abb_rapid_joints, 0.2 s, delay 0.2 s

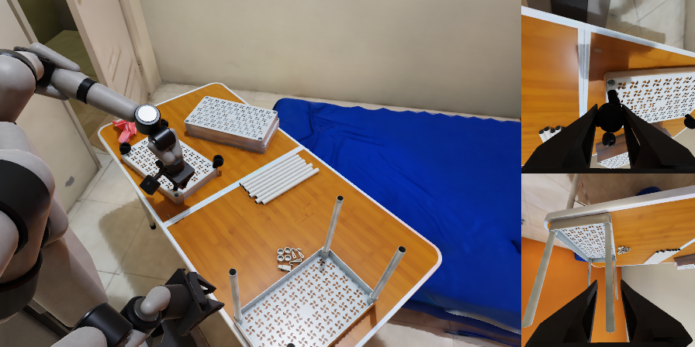R joints -60 110 -123 -145 -123 15 -36, 218 -228 198, 69 -5 -72, 8 100 1, 36. L joints -39 66 -65 -123 -55 -23 -73, 322 195 96, 5 19 -98, -24 96 17, 37. Camera 134 -507 860, 40 56 -73, 82 -58 0
T_ROB_R: MoveAbsJ [-59.8,109.9,-122.6,-145.2,-123.4,14.6,-35.8], vmax, fine, tool0;
T_ROB_R: g_MoveTo 35.9;
T_ROB_L: MoveAbsJ [-39.4,66.5,-65.4,-122.6,-55.1,-22.8,-72.8], vmax, fine, tool0;
T_ROB_L: g_MoveTo 36.7;

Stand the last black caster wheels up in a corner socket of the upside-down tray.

T_ROB_R: g_MoveTo 36.3;
T_ROB_L: MoveAbsJ [-38.6,67.5,-67.6,-124.3,-61.5,-21.8,-72.1], vmax, fine, tool0;
T_ROB_L: g_MoveTo 0.0;
